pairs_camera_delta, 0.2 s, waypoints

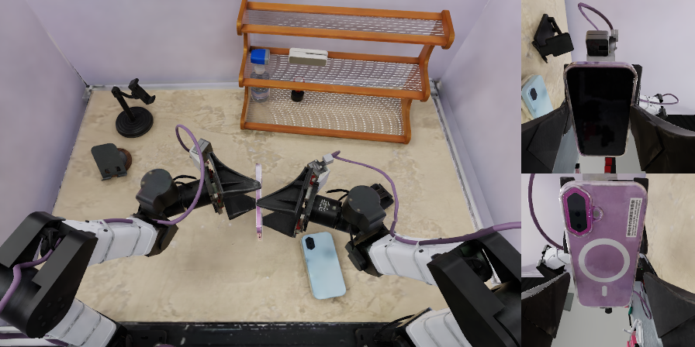R 8 74 657, -94 -27 20, 4 48 87, 92. L -13 38 676, 94 -30 15, -2 -50 -87, 75. Camera 802, -2 -48 -88

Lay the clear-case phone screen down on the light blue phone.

R: position x=-3 y=-9 z=+4 rotation rx=+0.4 ry=+0.3 rz=+1.0 grip=+1 | L: rotation rx=+0.0 ry=+0.1 rz=+0.1 grip=-25
